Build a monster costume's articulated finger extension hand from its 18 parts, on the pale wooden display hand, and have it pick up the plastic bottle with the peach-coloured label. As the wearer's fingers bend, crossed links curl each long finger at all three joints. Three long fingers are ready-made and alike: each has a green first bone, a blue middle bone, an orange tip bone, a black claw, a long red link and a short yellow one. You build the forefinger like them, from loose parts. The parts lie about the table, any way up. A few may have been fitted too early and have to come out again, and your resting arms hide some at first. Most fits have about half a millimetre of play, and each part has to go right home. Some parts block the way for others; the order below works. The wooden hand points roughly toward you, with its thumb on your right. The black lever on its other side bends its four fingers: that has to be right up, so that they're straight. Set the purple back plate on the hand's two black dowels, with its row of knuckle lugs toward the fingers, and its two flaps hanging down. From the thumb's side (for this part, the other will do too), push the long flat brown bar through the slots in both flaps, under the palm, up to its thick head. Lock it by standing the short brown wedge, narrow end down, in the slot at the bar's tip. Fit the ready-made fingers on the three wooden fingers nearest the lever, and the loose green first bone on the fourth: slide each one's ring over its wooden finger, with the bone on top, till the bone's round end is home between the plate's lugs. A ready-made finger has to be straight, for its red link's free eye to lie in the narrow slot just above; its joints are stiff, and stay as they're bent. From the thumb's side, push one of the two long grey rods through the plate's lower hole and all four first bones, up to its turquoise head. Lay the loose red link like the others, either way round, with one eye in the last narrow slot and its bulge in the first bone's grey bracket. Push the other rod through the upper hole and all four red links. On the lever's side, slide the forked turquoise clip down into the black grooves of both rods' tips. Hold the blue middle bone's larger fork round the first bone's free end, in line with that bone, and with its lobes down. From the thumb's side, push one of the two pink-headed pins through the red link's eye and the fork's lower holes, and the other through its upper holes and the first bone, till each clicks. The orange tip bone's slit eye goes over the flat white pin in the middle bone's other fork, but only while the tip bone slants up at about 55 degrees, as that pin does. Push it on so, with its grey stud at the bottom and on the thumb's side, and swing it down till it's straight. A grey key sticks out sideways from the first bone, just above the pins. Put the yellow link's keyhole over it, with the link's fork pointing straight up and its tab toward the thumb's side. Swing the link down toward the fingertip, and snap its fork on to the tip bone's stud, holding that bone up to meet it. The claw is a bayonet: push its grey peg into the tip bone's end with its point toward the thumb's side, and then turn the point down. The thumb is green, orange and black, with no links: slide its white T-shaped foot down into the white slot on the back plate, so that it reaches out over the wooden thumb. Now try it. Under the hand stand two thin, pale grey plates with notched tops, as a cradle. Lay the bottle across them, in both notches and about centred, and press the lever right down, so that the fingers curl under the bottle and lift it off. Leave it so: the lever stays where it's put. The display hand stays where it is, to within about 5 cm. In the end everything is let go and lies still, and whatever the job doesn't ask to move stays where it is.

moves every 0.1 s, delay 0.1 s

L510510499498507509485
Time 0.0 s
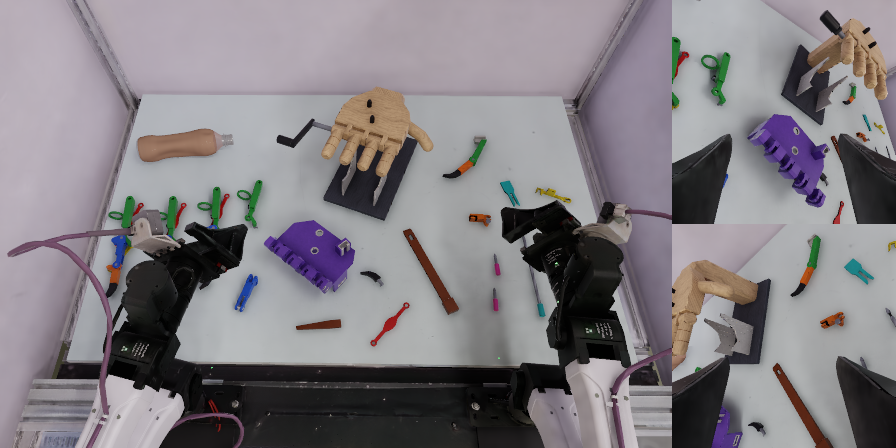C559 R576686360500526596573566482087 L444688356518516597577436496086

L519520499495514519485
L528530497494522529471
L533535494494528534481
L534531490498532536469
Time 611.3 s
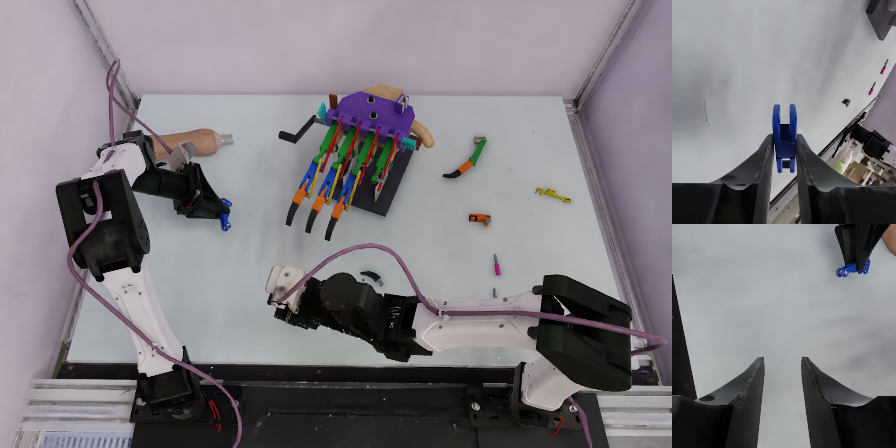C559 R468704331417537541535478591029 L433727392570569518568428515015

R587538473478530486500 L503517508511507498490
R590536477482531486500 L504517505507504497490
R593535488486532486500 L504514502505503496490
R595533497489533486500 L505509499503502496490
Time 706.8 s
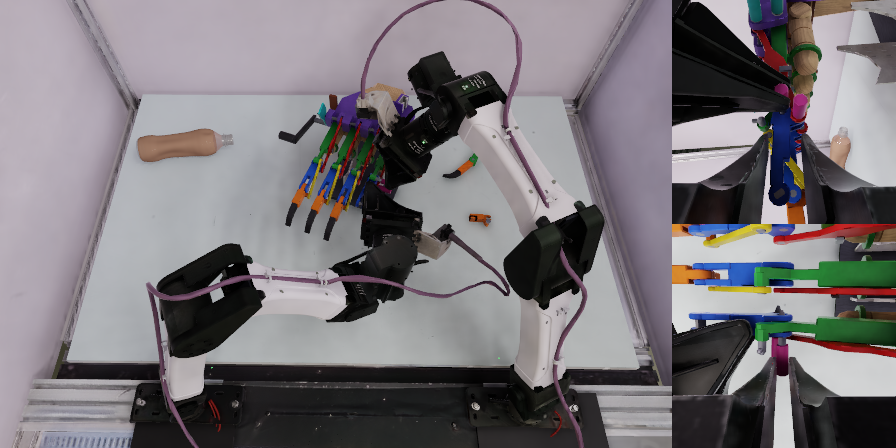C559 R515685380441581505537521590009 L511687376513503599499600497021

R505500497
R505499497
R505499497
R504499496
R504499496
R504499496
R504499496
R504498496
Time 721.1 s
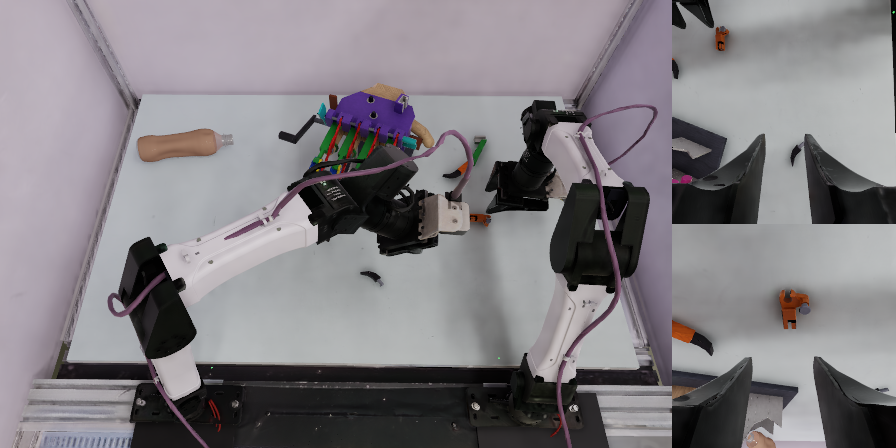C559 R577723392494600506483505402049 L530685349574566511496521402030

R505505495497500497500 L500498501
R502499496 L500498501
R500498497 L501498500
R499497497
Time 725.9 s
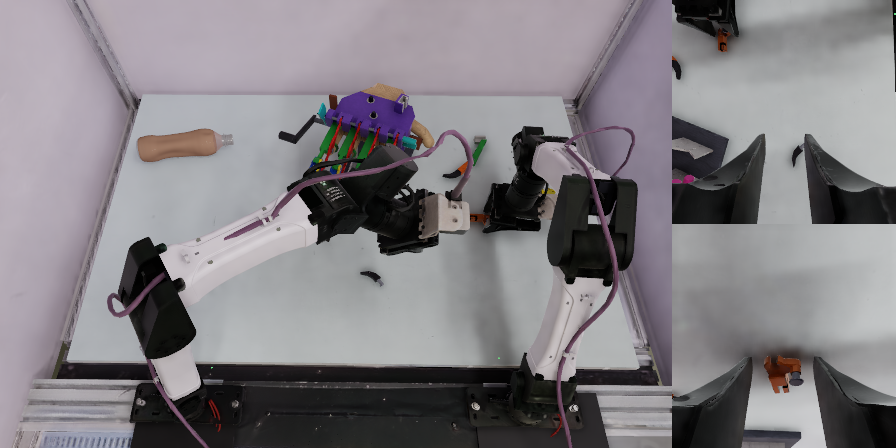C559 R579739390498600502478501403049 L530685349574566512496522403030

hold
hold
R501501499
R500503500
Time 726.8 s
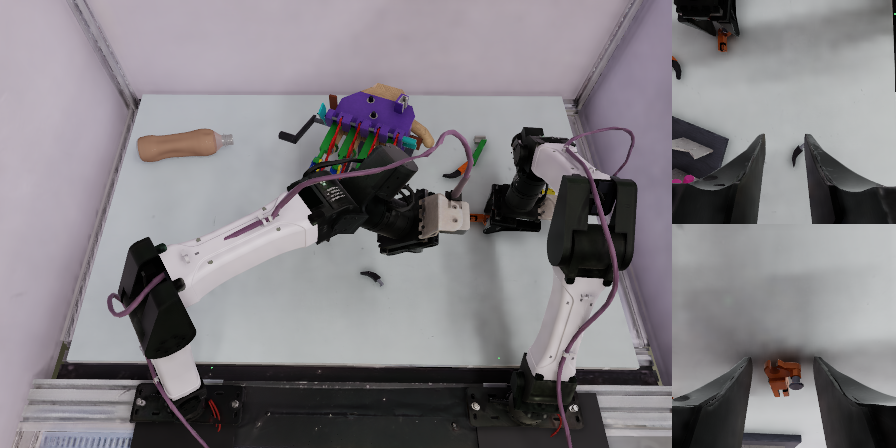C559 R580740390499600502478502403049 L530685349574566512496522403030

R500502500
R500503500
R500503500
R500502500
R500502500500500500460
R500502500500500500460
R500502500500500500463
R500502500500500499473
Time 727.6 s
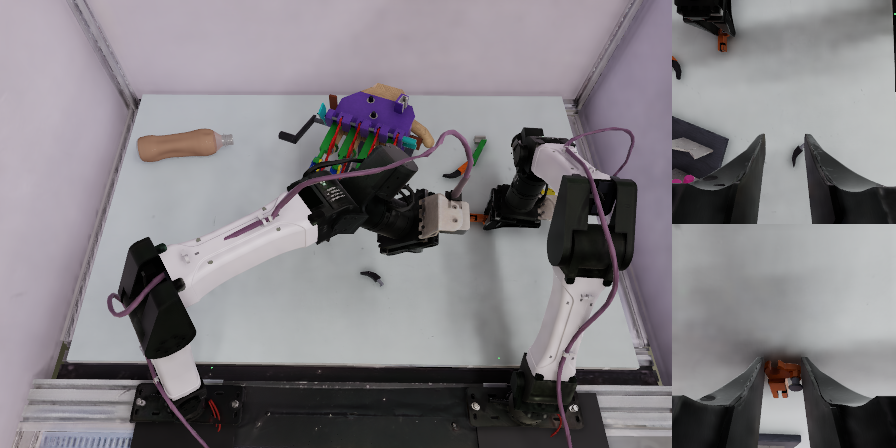C559 R579740389499600502478501403028 L530685349574566512496522403030

R500502500500500499473
R501502500500500500473
R501502500
R501502500
R500502500
R500502500
R500502500
R500502500
R500502499
R500502500
R500491499
R500479499
R500471499
R500463500
R500464502
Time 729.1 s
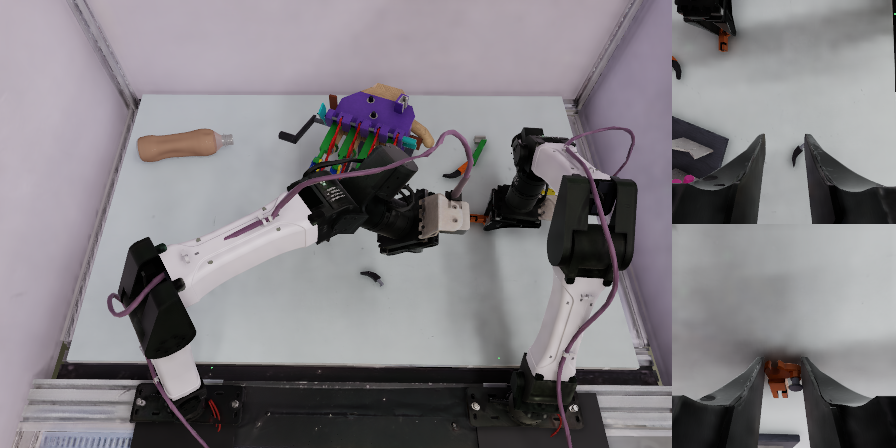C559 R580739389499600500478500403028 L530685349574566512496522403030

R500468503
R500473501
R500475502
R500475503503500500490
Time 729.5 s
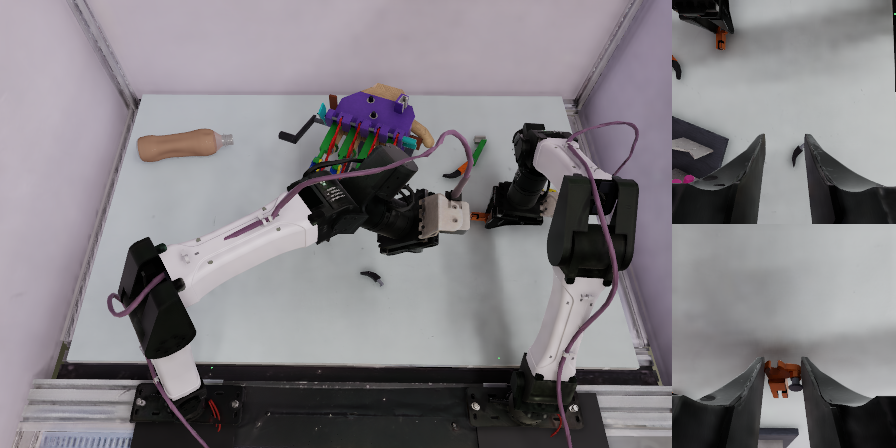C559 R580737388499600498478498403028 L530685349574566512496522403030

R500476505504500500490
R500481504504500500490
R500489501
hold
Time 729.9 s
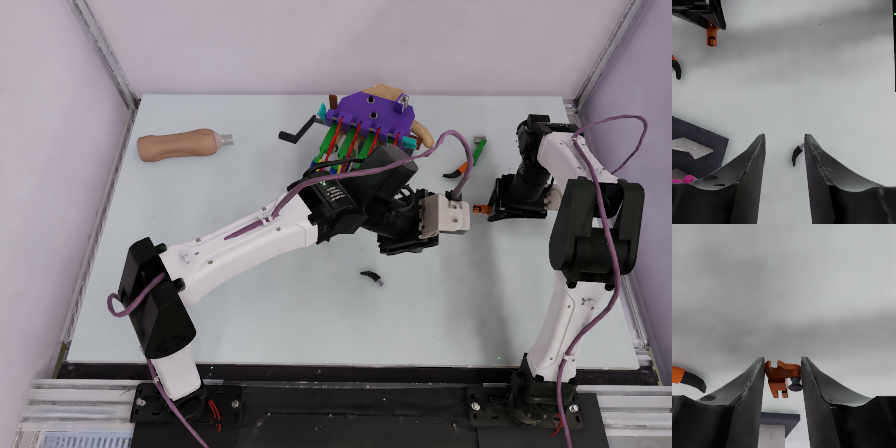C559 R580730390499600502478502403028 L530685349574566512496522403030

R500504499
R500505500
R500505500
R500505500
R500505501
R500505500
R499505501
R499505501
R499504501
R499504501
R499504500
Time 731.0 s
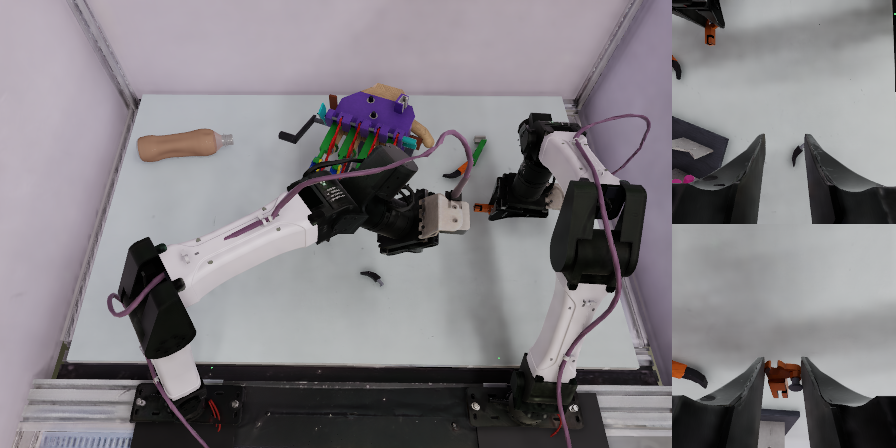C559 R580729389499600502478502403028 L530685349574566512496522403030

R499503500
hold
hold
hold
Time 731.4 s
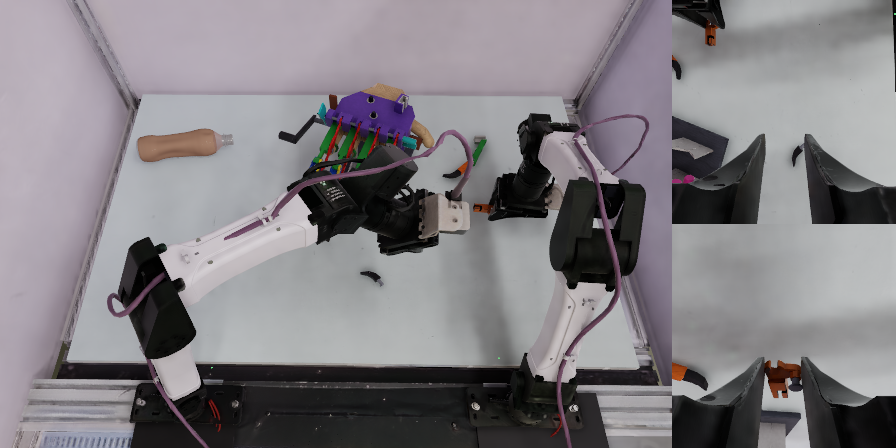C559 R580730390499600502478502403028 L530685349574566512496522403030

hold
R489496492501500506490 L500499501499501501500
R478490486502499512490 L501498501
R463479474505499522490 L501498500
R452463470510499529490 L502498501
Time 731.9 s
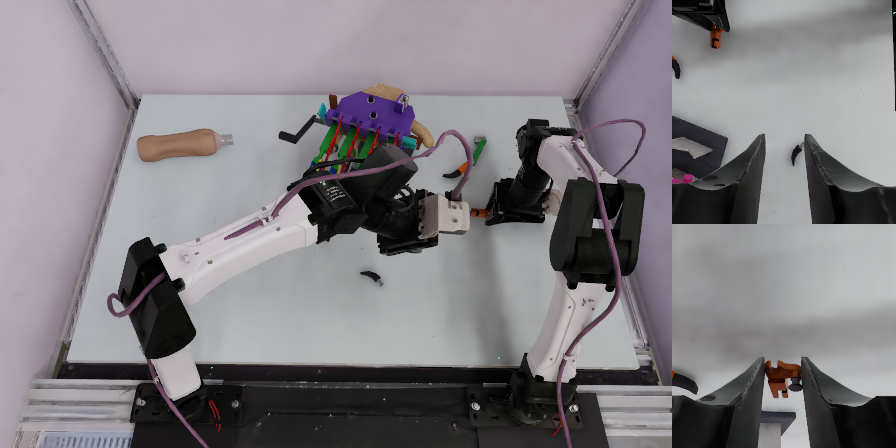C559 R577733386494600500478498403028 L530685349574566512496522403030

R446449467514499534490 L502499501
R442444467516498537490 L502499501
R442447464515497539490 L502499501
R443450459514496540490 L503500501
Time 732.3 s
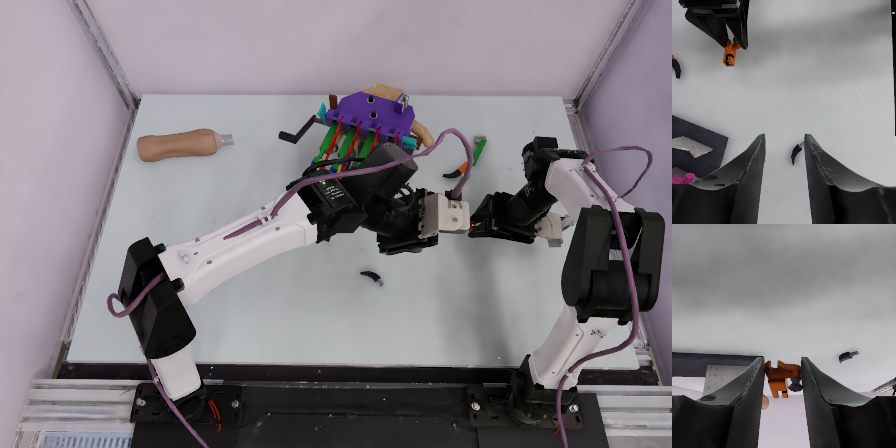C559 R563723374466594508478500402028 L530684349574566512496522403030

R448451458513495540490 L502503501
R452450459514495539490 L502506501
R460453464513495536490 L501508500498500502500
R466458467512495532490 L500505501
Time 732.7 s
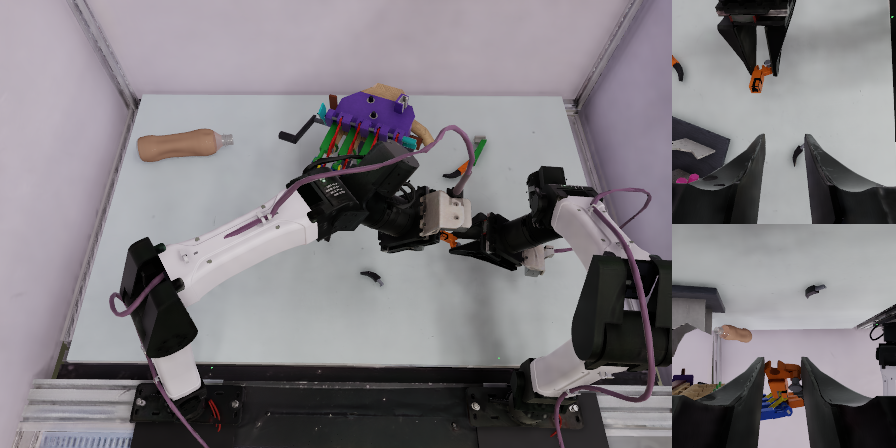C559 R549713360437576514480501402028 L530683349574566511496522402030

R474463473511495528490
R479468476510496524490 L500498501
R485474485508497518490 L500498501
R490479492506497513490
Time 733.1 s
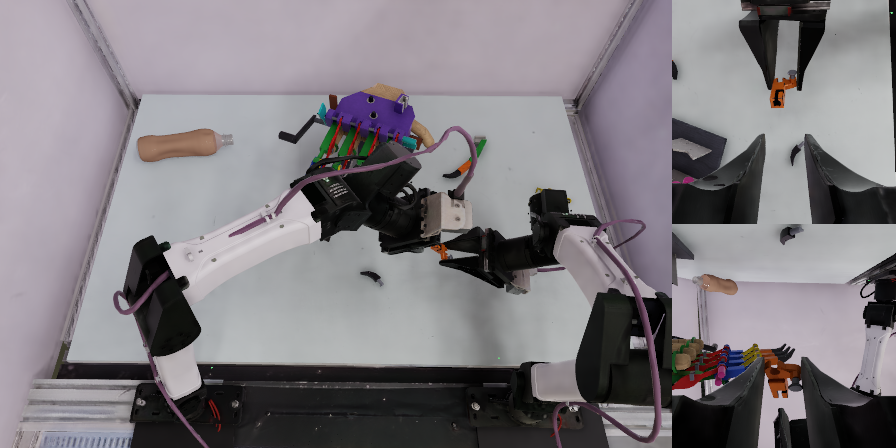C559 R542707352421560517482504402028 L530684349573567510495521402030

R493483498505498509490
R495486499504498507490
R495488499503499506490
R496489499503499506490
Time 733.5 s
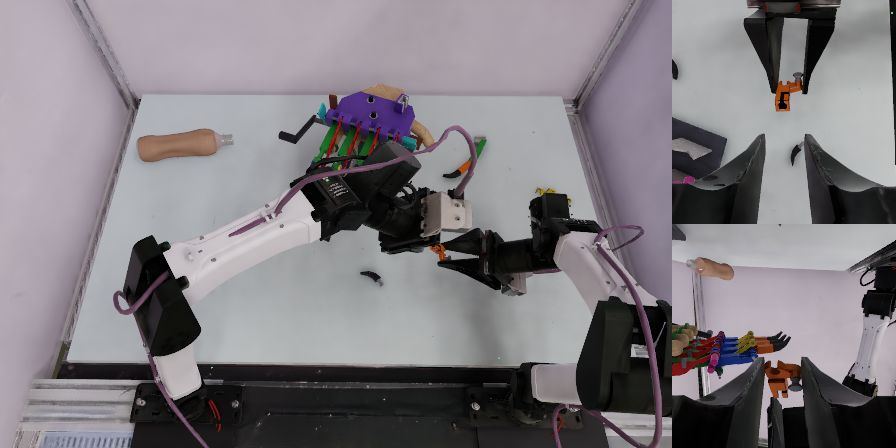C559 R541704351418555518482505402028 L530684349573567511495521402030

R497490499503499505490
R498493498502499503490
R499496498
R499499498
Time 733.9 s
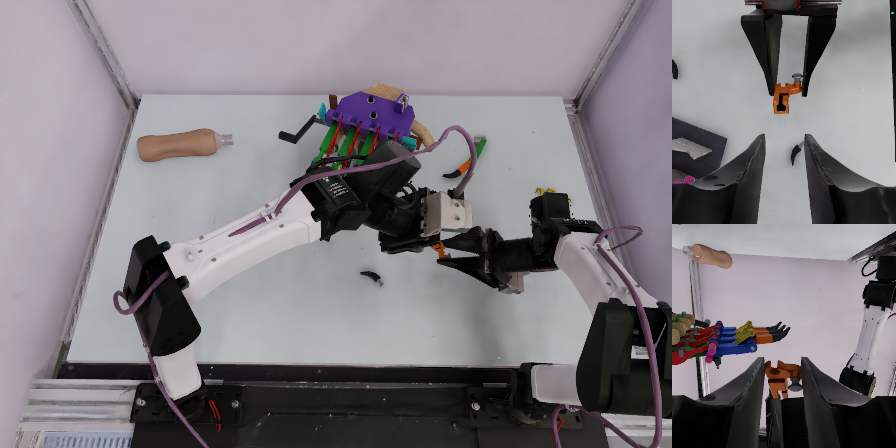C559 R540702351416551519483507402028 L530684349573567511495521402030

hold
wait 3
L507504502500501501500
L513508503
L514508503
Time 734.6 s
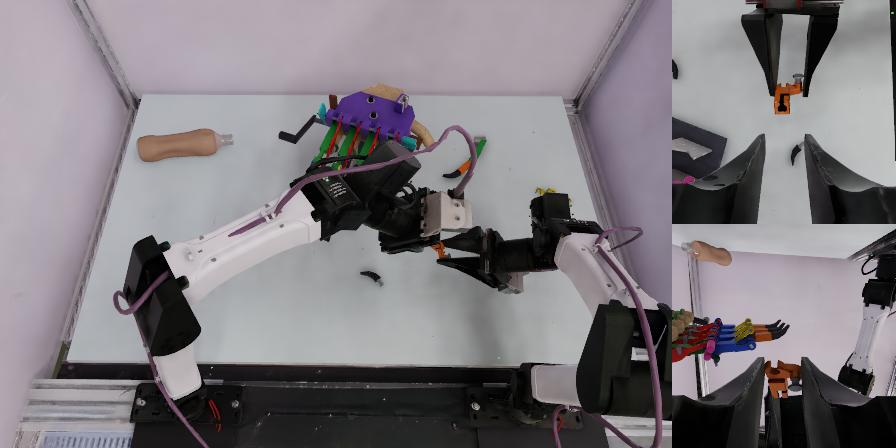C559 R540702351416550519483507402028 L531684349574567511495521402030

L515512502499501502500
L515511501
L516508500
L513507500
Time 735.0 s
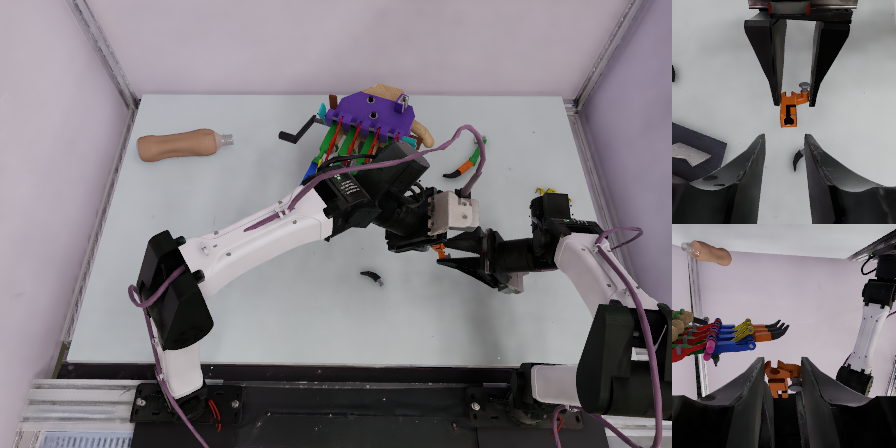C559 R540702351416550519483507402028 L533687351572568510495520402030

L513506499
L514505498
L515505498
L515507498
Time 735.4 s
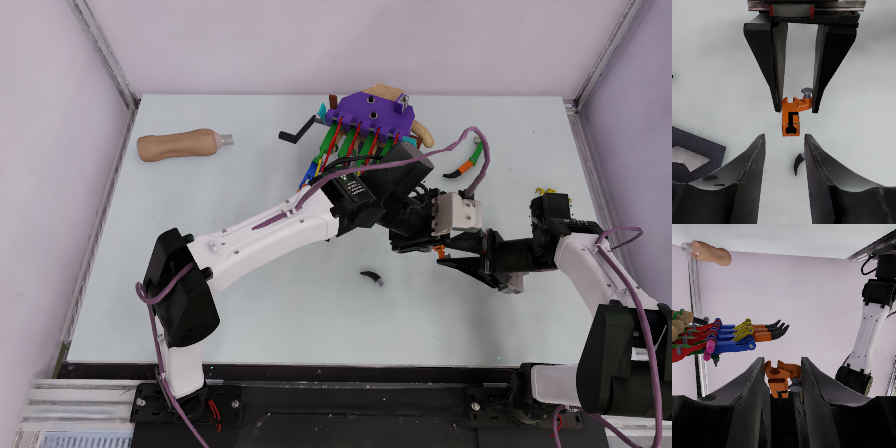C559 R540702351416550519483507402028 L535689351572569509495519402030

L513506498
L511504499
L509502499
L508501498
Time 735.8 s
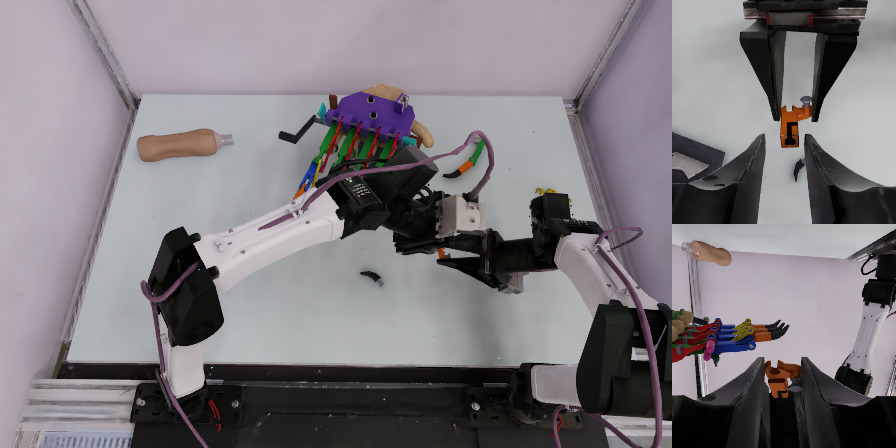C559 R540702351416550519483507402028 L537691351572568509494519402030

L508501498
L508502498
L507502499
L503502500
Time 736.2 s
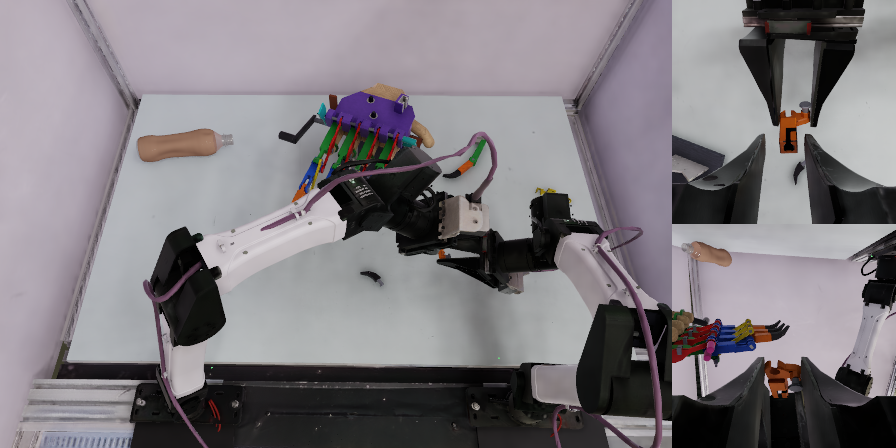C559 R540702351416551519483507402028 L538691351573568509494519402030

hold
L500498502
L500498501
hold
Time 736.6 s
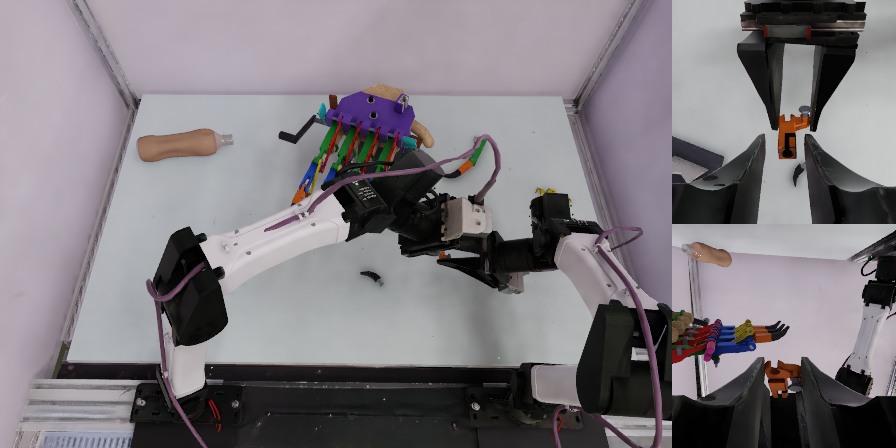C559 R540702351416551519483507402028 L539691351572568510494520402030

hold
hold
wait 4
L499501499500500500470
L499501499500500500470
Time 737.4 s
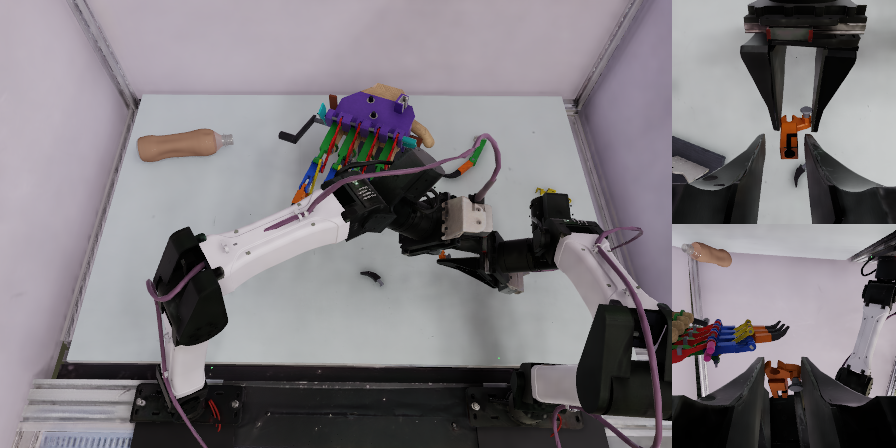C559 R540702351416551519483508402028 L539691351573568510495520402024

L499501500500500501482
L499501501501500500487
L499500502501500500487
L499500501501500500487
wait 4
R500500500500500500515
R500500500500500500515
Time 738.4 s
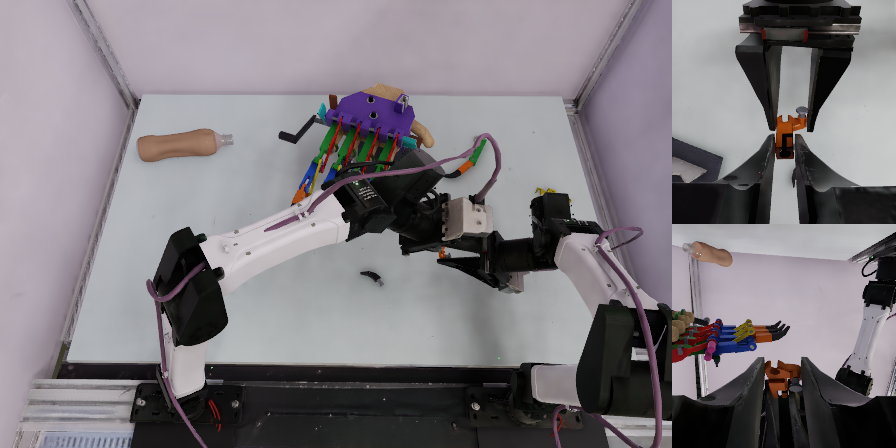C559 R540702351416551519483508402028 L539691350573568509494519402013

R500500500500500500515
hold
L499499498
L500499498
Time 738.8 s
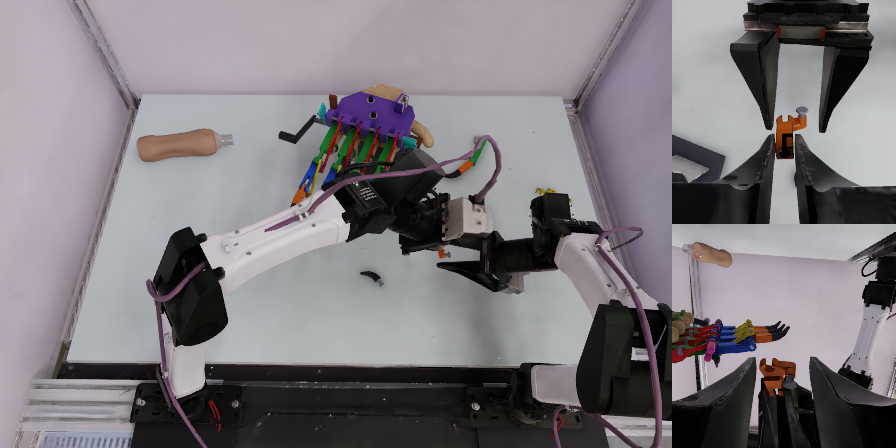C559 R540702351416551519483508402042 L539691351572568511495520402013

L500499498
L500499498
L500499498
L500499498
L500499498
L500499498
L500499498
L500499498
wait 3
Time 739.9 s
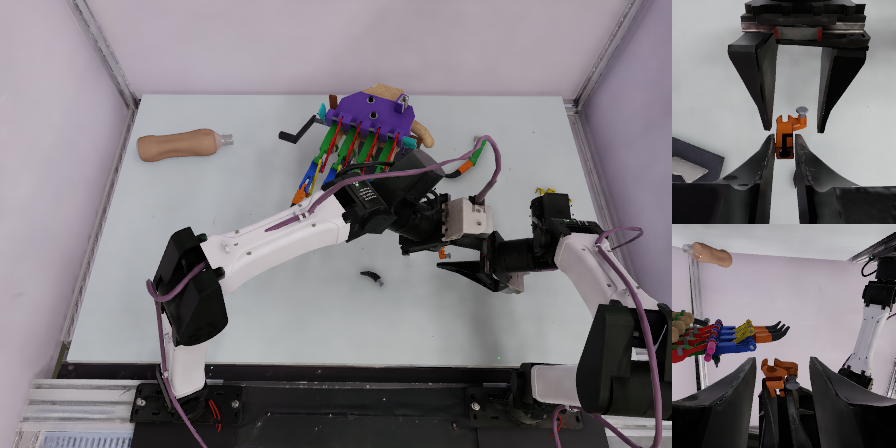C559 R540702351416551519483508402042 L539691351573568510495520402013

R510494498 L486494499503500502490
R520487495 L472490499507501504490
R529482497501499498500 L450484497513501508490
R532477501503497497500 L433478498518501510490
R529486514508490490500 L421477500521500513490
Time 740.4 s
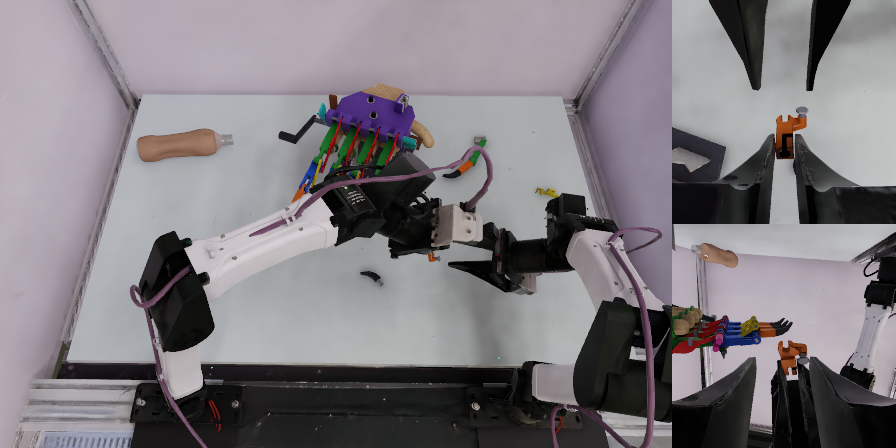C559 R547699351417552522480509402042 L532689348571570511491525404013

R528497524511485482500 L416482502523500515490
R533507539516480474500 L417488507525500520490
R540513548520477469500 L419493511526501524490
R547519552520476466500 L447491524524501525490
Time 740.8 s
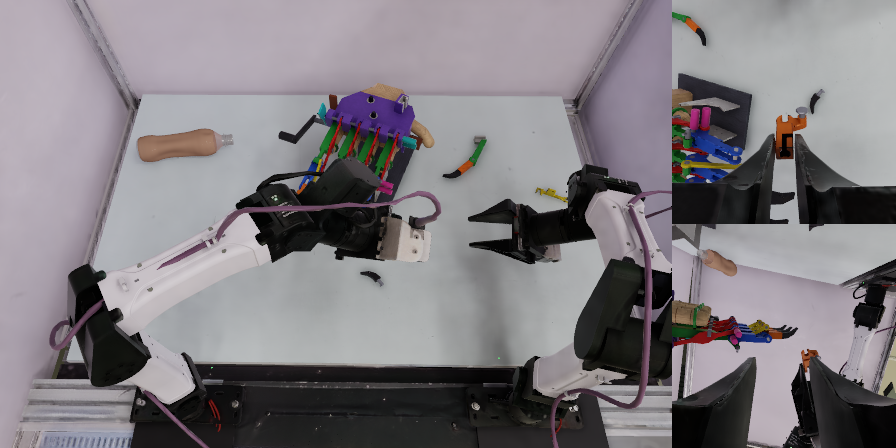C559 R556697361424562519494523403042 L509679346566571525485545412013

R551524551519475465500 L472490534521501525490
R554527548516474465500 L494491538516501522490
R557529546514474465500 L505492537513500519490
R561530544512474465496 L500500525508499514490
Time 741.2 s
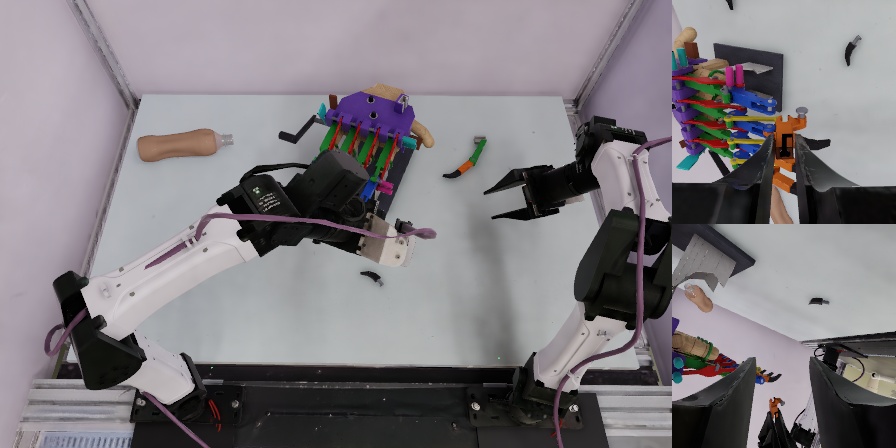C559 R570702379442579518525539411042 L503674353555575538474558423013

R563531542511474465500 L495503516505498511490
R566531540508474465495 L493504509503498507490
R568531540507474465500 L494502507502498505490
R568530537505474465500 L496502507502498504490
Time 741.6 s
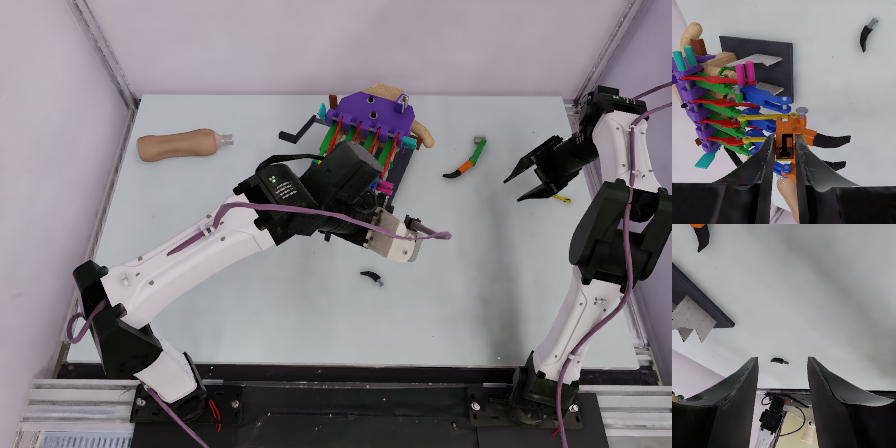C559 R586711394465592518557536426038 L503673356550577540469559426013

R568529533503475466500 L497502507502497504490
R562524525501477469500 L498502507501497503490
R557520521499480472500 L499502505501498502490
R548516515498483476500 L499503503
